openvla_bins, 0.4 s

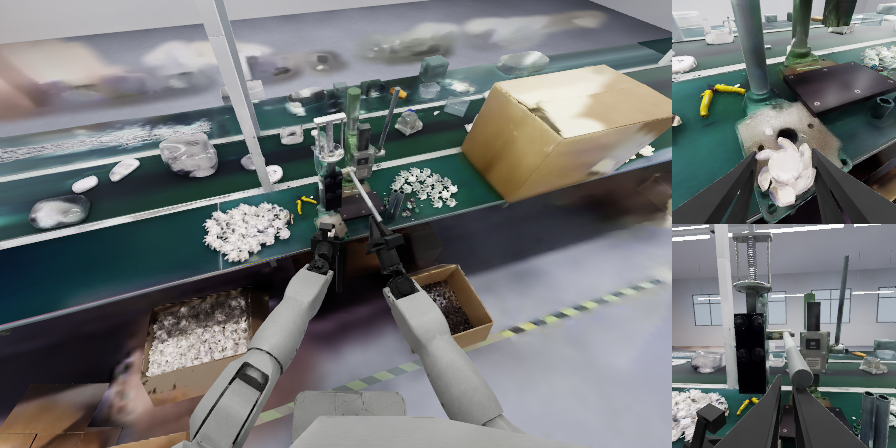R 112 -11 760, -32 -91 25, 94 -27 21, 10. L -29 33 986, 13 -58 80, 99 12 -8, 49. Base. Camera 895, 0 -57 -83

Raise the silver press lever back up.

128 120 116 123 129 126 28 98 153 106 122 123 119 123 128 128 128
